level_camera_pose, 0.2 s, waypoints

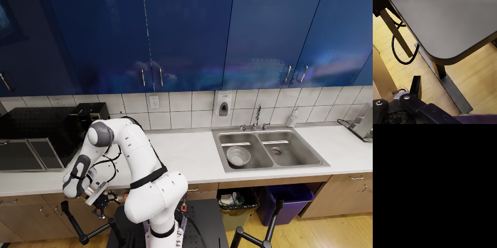R -426 1017 550, 68 70 -23, -43 13 -89, 87. Camera 1219, 0 57 82, 100 0 0
R393754388568570477457513411087

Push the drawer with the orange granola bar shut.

R396776390577563497483515402087
